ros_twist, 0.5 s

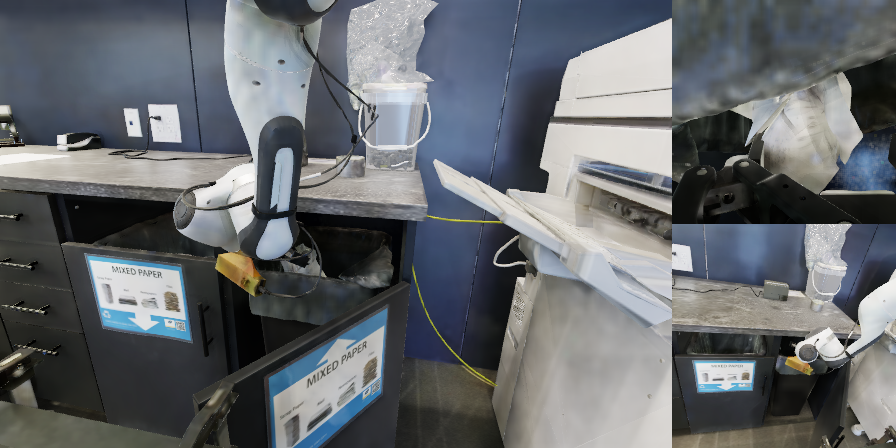R 748 28 -178, 79 -29 -55, 43 89 16, 88. Camera 13 -235 162, 93 20 -31, 22 -98 2

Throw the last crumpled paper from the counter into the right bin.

twist: {linear: {x: 0.000, y: -0.001, z: 0.001}, angular: {x: 0.00, y: 0.00, z: 0.00}}
gripper: {position: 0.088}
